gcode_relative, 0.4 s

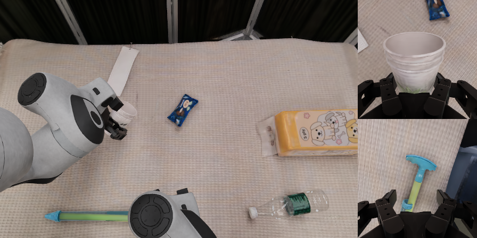R 162 29 82, 0 1 -100, -94 -33 0, 70. L 418 189 103, 15 -25 -96, -72 -69 7, 55. Camera 158 -18 852, 36 3 -93, 7 -100 0

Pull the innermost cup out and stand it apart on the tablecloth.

T1 G91 G1 X16.6 Y20.0 Z13.6
T2 G91 G1 X-12.1 Y13.7 Z1.0 A-7.6 B-9.1 C-9.8 S55.0
